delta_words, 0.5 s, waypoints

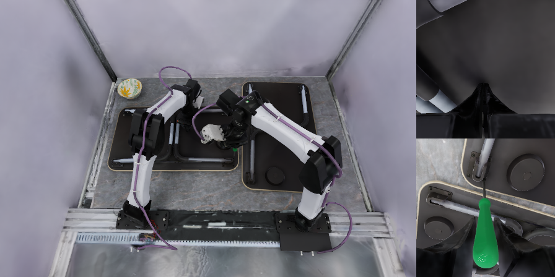R 71 772 392, -30 95 -7, -29 -3 96, 21. L -126 920 551, 3 99 10, 93 1 -37, 0. Camera 944, -3 88 47, 100 3 0

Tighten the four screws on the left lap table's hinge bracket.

R left 3 down 6 tipnear 1 tipright 1 close 21 L down 24 tipnear 1
